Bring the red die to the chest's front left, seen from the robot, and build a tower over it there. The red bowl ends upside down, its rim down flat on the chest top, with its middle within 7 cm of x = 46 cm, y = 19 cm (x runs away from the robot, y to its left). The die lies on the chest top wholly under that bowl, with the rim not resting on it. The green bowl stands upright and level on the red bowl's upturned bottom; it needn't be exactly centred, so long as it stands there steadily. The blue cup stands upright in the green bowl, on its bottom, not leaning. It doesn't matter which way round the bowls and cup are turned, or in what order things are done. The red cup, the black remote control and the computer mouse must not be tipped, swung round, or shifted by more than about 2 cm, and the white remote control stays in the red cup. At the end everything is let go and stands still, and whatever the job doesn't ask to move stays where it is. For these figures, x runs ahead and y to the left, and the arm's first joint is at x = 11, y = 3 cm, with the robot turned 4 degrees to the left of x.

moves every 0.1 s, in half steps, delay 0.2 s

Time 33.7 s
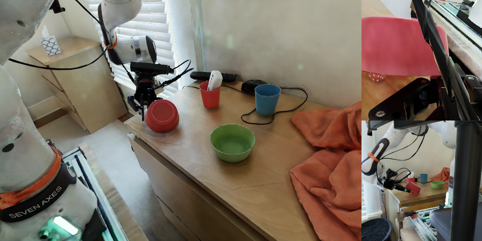C538 R455601387506527404406470485016e454492378

hold
hold
hold
hold
hold
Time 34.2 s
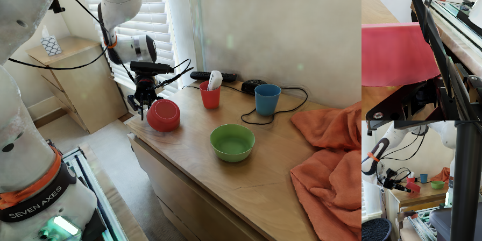C538 R456601387507527404406470485018e453492378

hold
R499510498504500501500
R498520499508500500500
R499528502512500501500
R499534504516502502500
R500532508516502502500
R500528515514502502500
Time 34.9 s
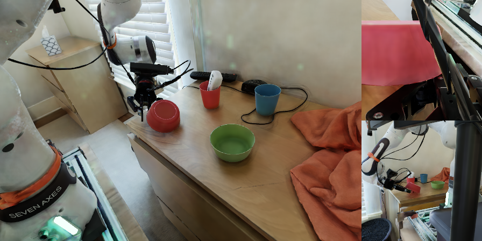C538 R455603387507529405406470484018e453492378

R501522521514502502500
R499518527516502502500
R497516534522502502500
R496512540526500503500
R494502546533504498500
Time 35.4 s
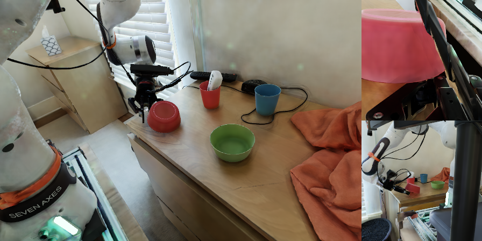C538 R455606389507535407406471483018e453490377

R492492545541506494500
R498470532546512489500
R504450516547516486500
R508436500549520486506
R508430494549522486506
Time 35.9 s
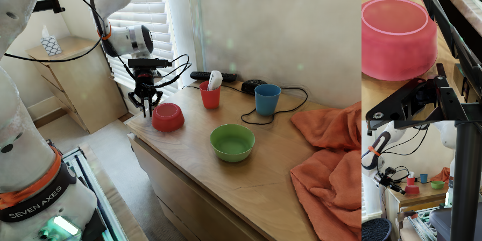C538 R455605397507553415405478478018e452482373

R507428489549524486507
R505428489549524486500
R497448489536518489500
R492470490524512494500
R487490494513508497500
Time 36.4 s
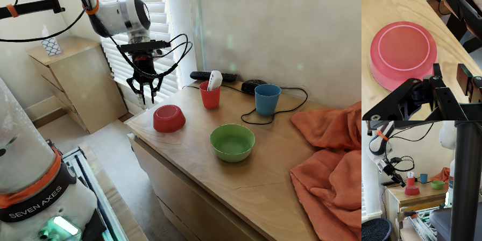C538 R460591398505575434401493485027e449461357

R484506500508508500500
R484512506506508502500
R485512509506508502500
R489508510505506503500
R494504509503504503500
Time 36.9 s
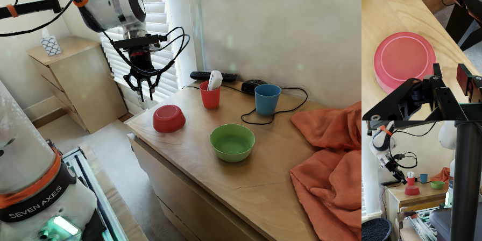C538 R459590396506578437401496486027e446455351

R497502505
R499502504
hold
hold
hold
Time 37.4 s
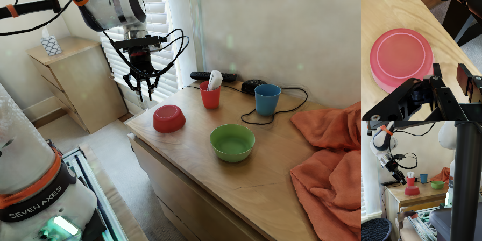C538 R458590397504579438401495488027e446455350

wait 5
R501500504
R501500504
R525500484505506495500
R547500463511512490500
R566500447514516487500
R579496428517516484505
R582492416520516480505
R578488415518514478500
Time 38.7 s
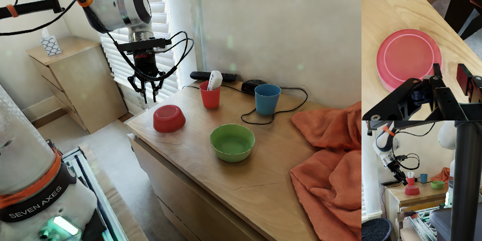C538 R465592394501582442400498496028e447453347

R577484413519514476500
R579484413519514476500
R576486415519512476500
R577486413516512477500
R577488413516512477500
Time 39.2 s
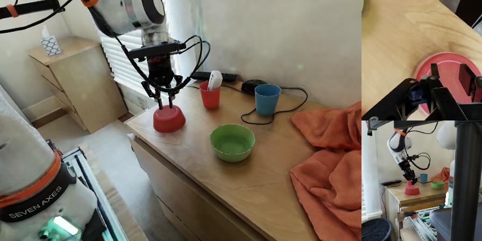C538 R479593383502588452401508510032e445448338

R574488416516512477500
R574488416516514477506
R571490417516514477506
R566490422516512479506
R545490438512508485500
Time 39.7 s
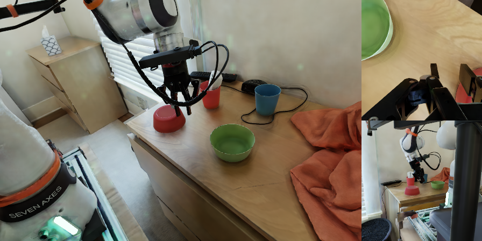C538 R493593372507592462404517523038e442445331

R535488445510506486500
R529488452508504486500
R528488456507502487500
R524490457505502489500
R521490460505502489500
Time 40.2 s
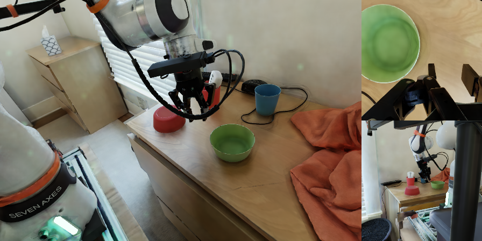C538 R502593364510594468407521531038e442443327

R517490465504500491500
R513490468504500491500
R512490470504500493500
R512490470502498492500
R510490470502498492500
